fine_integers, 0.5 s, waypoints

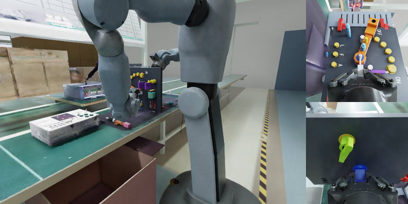R 350 47 141, 4 71 -70, 100 -7 -1, 24. L 312 125 141, 46 -89 0, 1 1 100, 14. Camera -273 801 309, 57 -79 -24, -81 -59 0
34977,4698,14067,-18255,-16980,-7541,2387,31188,12463,14141,15336,3863,3647,1374

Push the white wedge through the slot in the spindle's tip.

34976,4798,14121,-18246,-16990,-7544,0,32166,12378,14180,15293,3880,3505,0
